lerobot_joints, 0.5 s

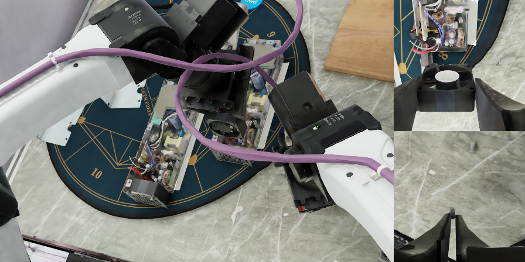R joints 32 83 53 -42 -8 11, 214 -134 68, 19 28 -94, 40 -90 -18, 5. L joints -45 120 113 -65 -13 -35, 334 0 135, 37 -7 -93, -14 -99 2, 54. Camera 5 -206 701, 42 36 -83, 19 -93 -31
{"right_j1.pos": 32.1, "right_j2.pos": 82.9, "right_j3.pos": 52.9, "right_j4.pos": -42.1, "right_j5.pos": -7.9, "right_j6.pos": 11.1, "right_grip.pos": 6, "left_j1.pos": -44.7, "left_j2.pos": 119.7, "left_j3.pos": 113.3, "left_j4.pos": -65.2, "left_j5.pos": -12.7, "left_j6.pos": -34.9, "left_grip.pos": 62}

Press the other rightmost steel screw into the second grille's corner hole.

{"right_j1.pos": 32.1, "right_j2.pos": 82.9, "right_j3.pos": 53.1, "right_j4.pos": -41.8, "right_j5.pos": -7.7, "right_j6.pos": 11.2, "right_grip.pos": 0, "left_j1.pos": -44.8, "left_j2.pos": 120.6, "left_j3.pos": 112.8, "left_j4.pos": -65.2, "left_j5.pos": -13.0, "left_j6.pos": -35.4, "left_grip.pos": 48}
